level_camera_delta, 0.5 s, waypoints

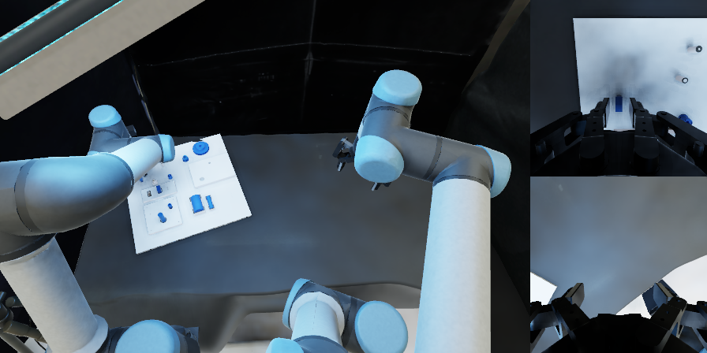R 226 668 434, -1 100 1, 80 1 -61, 85. L -449 937 624, 0 100 0, 93 0 36, 26. Camera 982, 0 84 55, 100 0 0

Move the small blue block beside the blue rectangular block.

R500500500500500500501 L500505498500500500501
